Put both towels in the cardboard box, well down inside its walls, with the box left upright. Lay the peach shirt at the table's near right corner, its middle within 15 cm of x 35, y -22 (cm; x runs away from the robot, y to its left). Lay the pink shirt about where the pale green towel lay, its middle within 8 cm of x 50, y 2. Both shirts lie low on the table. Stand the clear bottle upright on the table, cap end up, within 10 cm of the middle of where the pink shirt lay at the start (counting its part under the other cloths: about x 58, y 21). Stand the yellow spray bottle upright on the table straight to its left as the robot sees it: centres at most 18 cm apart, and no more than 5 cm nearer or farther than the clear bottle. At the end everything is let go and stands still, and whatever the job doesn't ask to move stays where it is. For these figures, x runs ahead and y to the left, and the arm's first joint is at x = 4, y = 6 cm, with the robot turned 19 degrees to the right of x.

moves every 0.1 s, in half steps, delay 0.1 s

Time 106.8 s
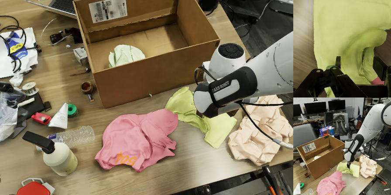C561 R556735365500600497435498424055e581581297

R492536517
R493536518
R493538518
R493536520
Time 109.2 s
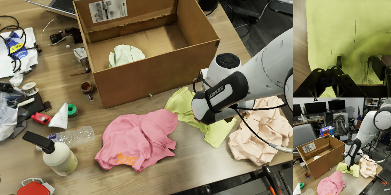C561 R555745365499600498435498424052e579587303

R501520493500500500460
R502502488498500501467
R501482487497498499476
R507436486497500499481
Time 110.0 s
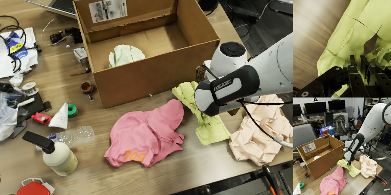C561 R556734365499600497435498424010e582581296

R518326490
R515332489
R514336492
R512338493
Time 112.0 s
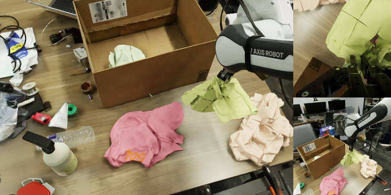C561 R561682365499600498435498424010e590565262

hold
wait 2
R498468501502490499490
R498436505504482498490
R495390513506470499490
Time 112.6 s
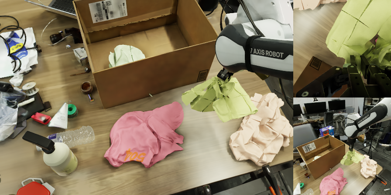C561 R561681366499600499437499423010e591565261

R495354513508462499490
R488336523510456498490
R478332529509452496490
R464356542509452496490
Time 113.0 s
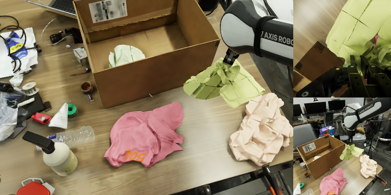C561 R559663370498600505452503412010e591564256

R452380555507452495490
R447416564504458494490
R448444570501464493490
R446468578501470493490
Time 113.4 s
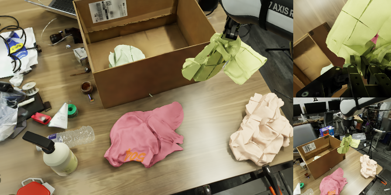C561 R552644377495599511473509404010e591564256

R445482580501472493490
R444492583501474491490
R444496583501476491490
R444498583501476491490
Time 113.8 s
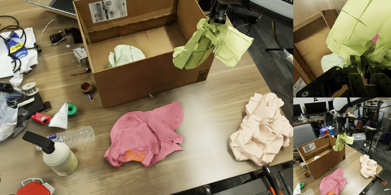C561 R543641388493599513487512402010e588566266

R444498583502478490490
R445500585502478490490
R445500585502478490490
R445500585502478490490
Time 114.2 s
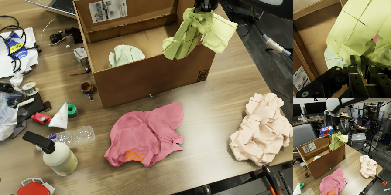C561 R534641399492599515498515401010e584570278

R443500585502478490490
R443500585502478490490
R441500586502480490490
R441502586502480490490
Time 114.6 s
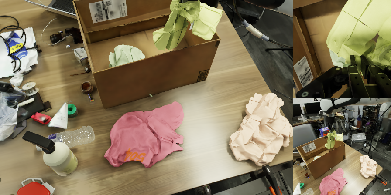C561 R525642410490598516510517402010e580576289

R440504589504480489490
R440512589505480491490
R442520588503480492490
R447540579502482490490
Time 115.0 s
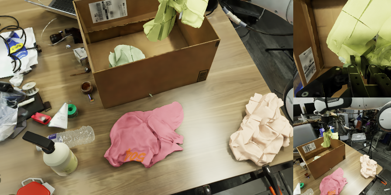C561 R516642420489598517520519404010e574586300

R452554575502484490490
R461574562501488491490
R470584548501492491490
R483592531500496489490
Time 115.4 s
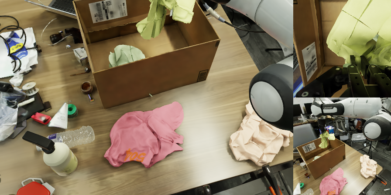C561 R509650429488598516528519406010e569600311

R493592518498498490490
R497590512500498489490
R498588510501498491490
R499592507501500491490
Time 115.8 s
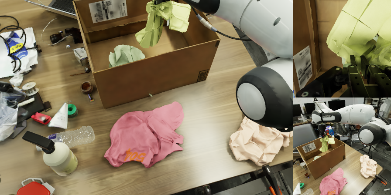C561 R507665432489599513530516406010e566608315

R502596504500500489490
R505598502500500489490
R507598501500500489490
R507598501501500491490
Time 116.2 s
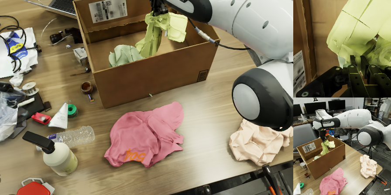C561 R506678432490599511530514406010e566612317

R510598502501500491490
R510598502501500491490
R510598502501500491490
R510600502502500490490
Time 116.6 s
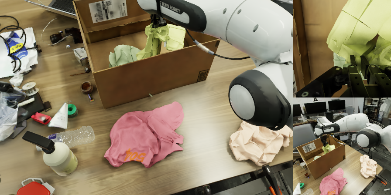C561 R506693432491599510531512406010e565616318

R508600503502500490490
R508600503502500490490
R508598503502500490490
R509570505503500492490
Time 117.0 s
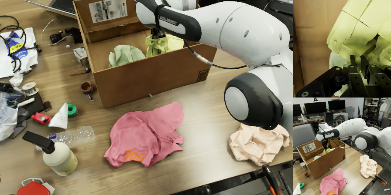C561 R506707432491599509531511406010e565621320

R508564503503500492490
R506558504503500492490
R506556504503500492490
R506548504503500492490
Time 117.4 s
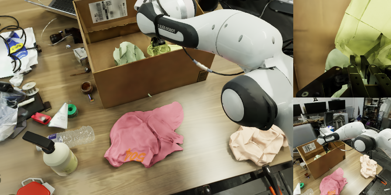C561 R506716431491599508531510405010e565625321

R505542507505500491490
R506536508505500491490
R506534508505500491490
R506534508505500491490
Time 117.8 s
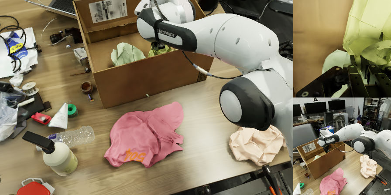C561 R507721431492599508531510405010e564627322

R506538508505500491490
R504540509505500491490
R504542509505500491490
R502536510505500491490
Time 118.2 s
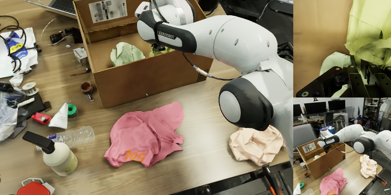C561 R507723431492599507531509405010e564628322

R502528510505500491540
R500520511506500493540
R500516511506500493540
R501512508505500491538
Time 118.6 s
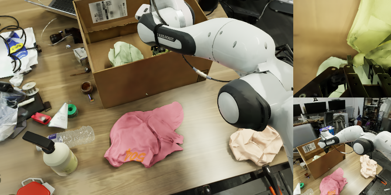C561 R507726431492599507530509405024e564631322

R502510506505500491529
R502510504503500492520
R502510499501502493512
R501506497
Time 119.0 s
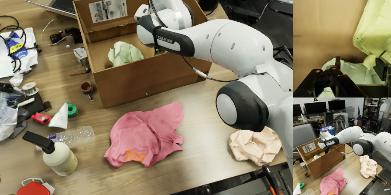C561 R507727433494599510531511406057e563632322

R503504497
R505500496
R505498496
R505498496
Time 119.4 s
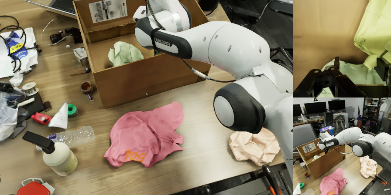C561 R507728433495599510531511406058e562633322

R505498496
R503500497
R503500497
hold
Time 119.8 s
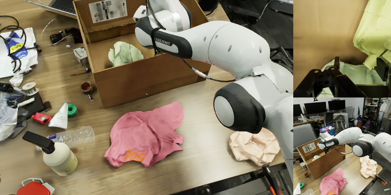C561 R507728432496599510531511405058e562633322

hold
hold
hold
hold
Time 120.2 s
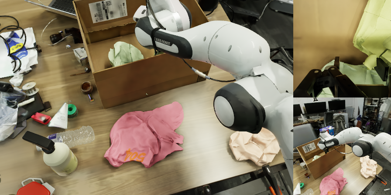C561 R507728432496599510531511405058e562633322

hold
hold
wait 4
R498468496501498502500
R498434496503500503500
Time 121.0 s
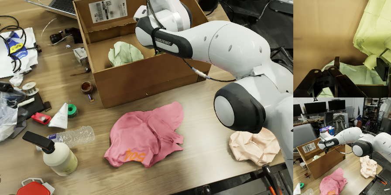C561 R508728433496599510530510405058e563632322

R500390496505500502494
R501352493506500504494
R502326490506500504493
R504318485506500504500
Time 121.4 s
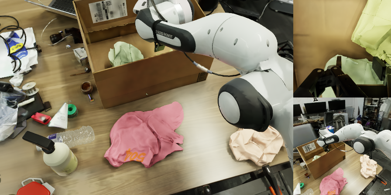C561 R507719433495599511531512406052e563627321

R506322478506500504494
R506330473506502504500
R505346452504508505495
R504360433502516506500
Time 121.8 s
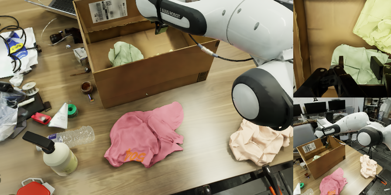C561 R508693433494599515531516406046e566612317

R502394414500522504500
R501422402498524505500
R500450393498528505500
R498470390498530505500
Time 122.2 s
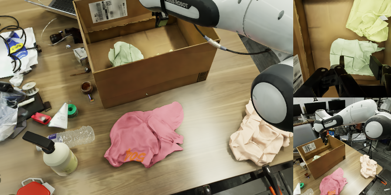C561 R508675422495599515521516404044e569596308

R497480392500530504500
R495486393501530506500
R494486396502532506500
R495486398503532507500
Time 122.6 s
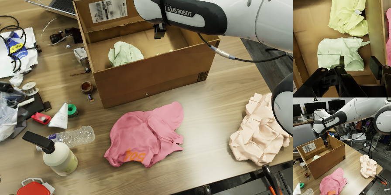C561 R508673407498599512508512401044e571586299

R496484399503532507500
R497484401503532507500
R496486404503534507500
R494488405504534509500
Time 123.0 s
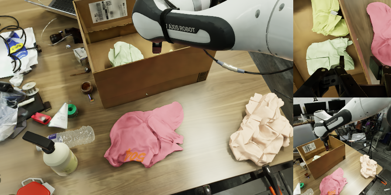C561 R507674392500599510493510401044e573578289

R492494405504534509500
R493500407502536510500
R492508410502536510500
R491516413502536510500
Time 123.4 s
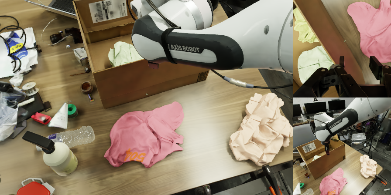C561 R507675379502600508479509403044e575574282

R489526420502536510500
R488534422502536510500
R486544432502536510500
R487550438504534509500
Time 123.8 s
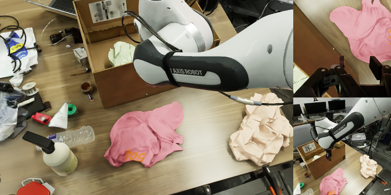C561 R507682365504600505461506408044e576571276

R484556448504534509500
R485560454504532509500
R485566465504530509500
R483570475504528509500
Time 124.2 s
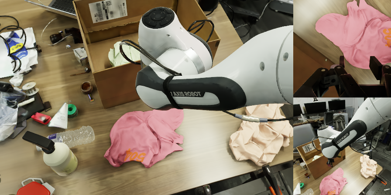C561 R508692355504600503447505415044e575570275

R480578485504526509500
R479582492504526509500
R479586496503526507500
R478588501503524507500
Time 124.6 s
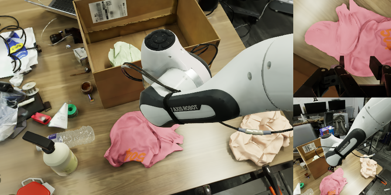C561 R508705349503600501436503423044e573572277

R479588502503524507500
R481586506505522507500
R481560512506516504500
R481554512506514504500
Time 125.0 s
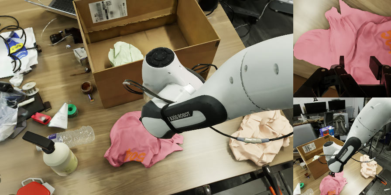C561 R508717346502600499429501430044e570576283

R480546515506514504500
R481542517509514505500
R482534519509512505500
R482530519509510505500
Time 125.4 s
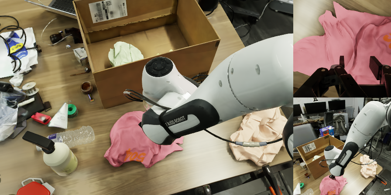C561 R508726344502600497424500436044e566579287

R482524519509508505500
R482520519509506505500
R483518521508506503500
R483516521508506503500
